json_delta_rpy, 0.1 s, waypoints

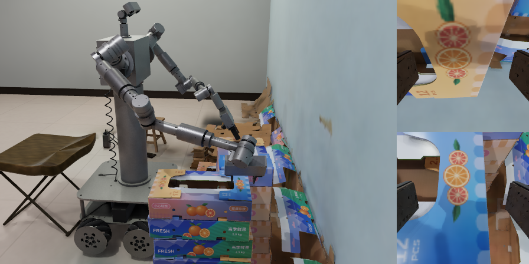R 556 -524 609, -2 62 -79, 100 4 1, 77. L 535 45 586, 50 3 -86, -7 100 0, 78. Camera 504 -1775 1261, -9 93 -34, 99 10 0

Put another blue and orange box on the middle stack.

{"right": {"position": {"x": 0.0, "y": -0.1, "z": 0.0}, "rotation": {"roll": 0.0, "pitch": 0.4, "yaw": 0.3}, "grip": 1.00}, "left": {"position": {"x": -5.0, "y": -0.1, "z": 10.0}, "rotation": {"roll": 0.0, "pitch": 0.1, "yaw": 0.0}}}
